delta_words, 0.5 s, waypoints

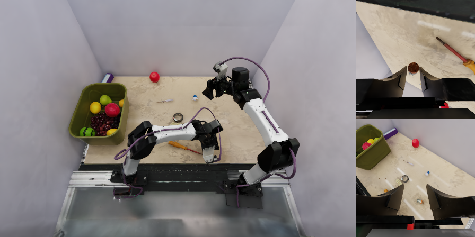R 164 650 573, -63 42 66, 74 7 67, 69. L 192 847 371, 45 89 2, -89 45 -11, 33. Camera 953, 1 86 52, 100 -1 0

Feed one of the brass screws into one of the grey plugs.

R left 74 down 49 near 18 tipnear 3 ccw 16 tipright 7 close 11 L left 55 up 41 near 22 tipnear 10 ccw 7 tipright 12 close 33
